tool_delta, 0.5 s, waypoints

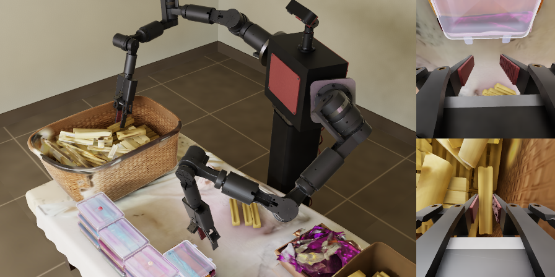R -397 1170 1832, -22 95 -23, -72 0 69, 27. L 2 1240 1180, 20 97 17, -66 0 76, 54. Camera 1313, 0 56 83, 100 0 0

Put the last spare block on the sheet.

R494497437499489498491 L500500500500500500502
